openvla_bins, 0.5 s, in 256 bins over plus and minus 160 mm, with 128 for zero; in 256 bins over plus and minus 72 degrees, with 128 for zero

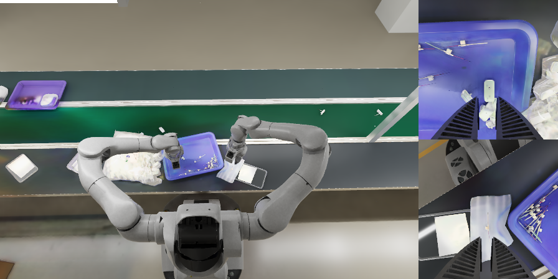R 136 121 1369, -1 53 85, -87 -42 25, 16. L -196 107 1434, -8 26 96, -98 18 -13, 29. Camera 1326, 1 -53 -85

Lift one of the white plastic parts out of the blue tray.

128 128 128 128 128 128 37 128 129 128 128 128 128 62
